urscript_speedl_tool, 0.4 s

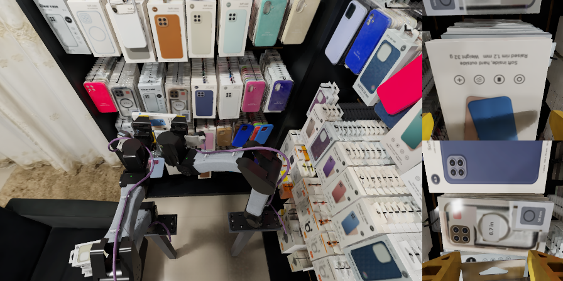R -98 625 558, 11 6 99, 2 100 -6, 50. L -232 625 538, 0 1 100, 0 -100 1, 93. Camera 1192, 2 80 60, 100 -2 0

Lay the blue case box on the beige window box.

speedl(in_tool([0.001, -0.002, 0.001, 0.00, 0.00, 0.00]), a=5) # right
rq_move(130) # right
speedl(in_tool([-0.004, 0.001, 0.000, 0.00, 0.00, 0.00]), a=5) # left
rq_move(0) # left
